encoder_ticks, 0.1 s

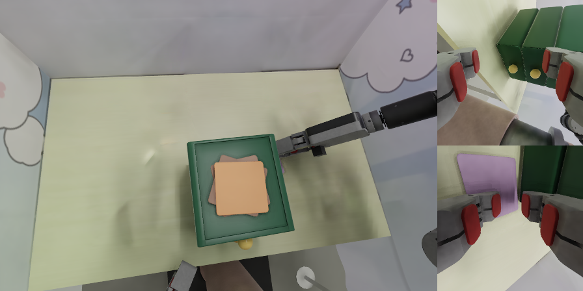R joints -61 102 -95 76 34 -100 12, 408 -123 33, -4 67 -74, -5 74 67, 41. L joints -94 -93 -74 -92 27 147 121, 139 136 91, 75 -50 -44, 36 -24 90, 106. Camera 285 102 629, 26 -14 -95, -11 -99 12
1359,3211,971,2914,2436,915,2189,41,978,984,1209,998,2361,3721,3430,106

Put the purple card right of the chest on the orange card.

1360,3210,971,2907,2436,919,2187,38,981,984,1210,998,2362,3719,3429,106
